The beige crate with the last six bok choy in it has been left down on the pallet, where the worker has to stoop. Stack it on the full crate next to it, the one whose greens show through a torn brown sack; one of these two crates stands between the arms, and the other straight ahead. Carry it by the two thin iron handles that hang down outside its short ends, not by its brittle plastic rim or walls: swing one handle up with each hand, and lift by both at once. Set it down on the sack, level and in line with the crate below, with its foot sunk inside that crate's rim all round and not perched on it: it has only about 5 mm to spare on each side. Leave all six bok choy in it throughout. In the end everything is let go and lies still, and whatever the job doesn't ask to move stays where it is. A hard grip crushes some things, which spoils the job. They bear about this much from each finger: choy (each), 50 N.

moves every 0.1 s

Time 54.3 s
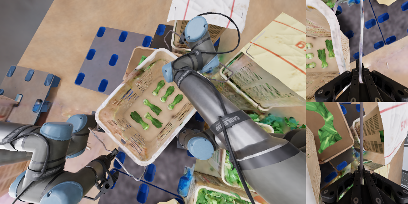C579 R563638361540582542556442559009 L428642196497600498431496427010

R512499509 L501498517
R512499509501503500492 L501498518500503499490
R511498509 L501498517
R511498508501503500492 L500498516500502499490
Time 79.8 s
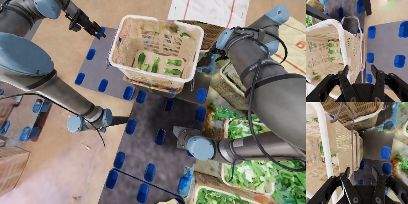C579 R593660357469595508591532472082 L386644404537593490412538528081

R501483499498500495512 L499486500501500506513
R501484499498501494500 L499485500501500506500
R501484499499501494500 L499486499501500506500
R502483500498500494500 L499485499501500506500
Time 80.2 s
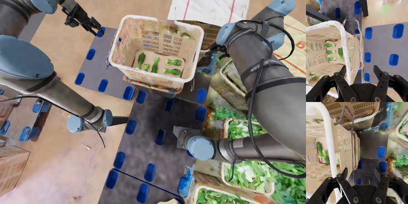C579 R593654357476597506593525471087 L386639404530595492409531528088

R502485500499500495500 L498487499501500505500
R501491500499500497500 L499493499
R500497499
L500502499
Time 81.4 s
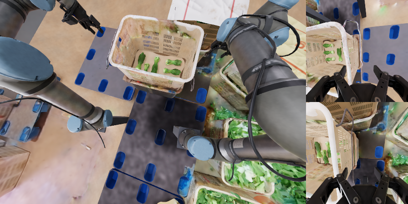C579 R593651357479598505593521471087 L386636404527596493408527529088

hold
hold
hold
hold
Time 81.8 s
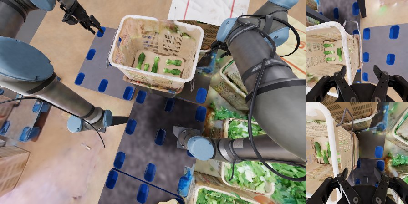C579 R593651357479598505593521471087 L386636404527596493408527529088

done
